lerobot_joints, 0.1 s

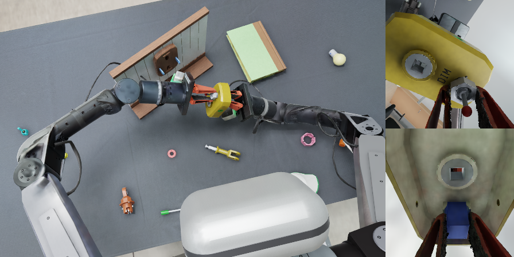R joints 1 146 -100 129 -67 31, 446 -102 219, 19 78 60, -98 13 13, 18. L joints -29 155 -91 -50 35 -54, 451 -59 240, -14 -92 -35, 51 -38 77, 21. Camera 164 69 1029, 26 -7 -96, -25 -97 0
{"right_j1.pos": 1.1, "right_j2.pos": 146.2, "right_j3.pos": -99.8, "right_j4.pos": 128.6, "right_j5.pos": -67.5, "right_j6.pos": 31.0, "right_grip.pos": 20, "left_j1.pos": -28.6, "left_j2.pos": 154.9, "left_j3.pos": -90.7, "left_j4.pos": -49.6, "left_j5.pos": 35.4, "left_j6.pos": -54.4, "left_grip.pos": 24}

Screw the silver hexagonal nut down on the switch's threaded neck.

{"right_j1.pos": 1.2, "right_j2.pos": 146.7, "right_j3.pos": -100.6, "right_j4.pos": 127.9, "right_j5.pos": -68.4, "right_j6.pos": 31.7, "right_grip.pos": 0, "left_j1.pos": -28.8, "left_j2.pos": 155.2, "left_j3.pos": -90.5, "left_j4.pos": -49.0, "left_j5.pos": 34.6, "left_j6.pos": -33.4, "left_grip.pos": 3}
